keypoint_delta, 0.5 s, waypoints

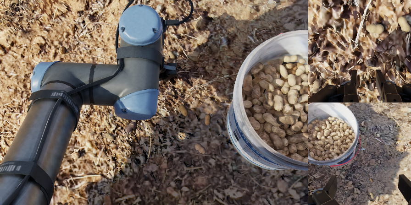R 395 500 6, 1 88 47, 100 -2 0, 88. L -53 926 304, -1 100 0, 100 1 -2, 29. Camera 953, -4 97 26, 100 4 0

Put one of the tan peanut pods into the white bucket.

L431487481499500478500500523
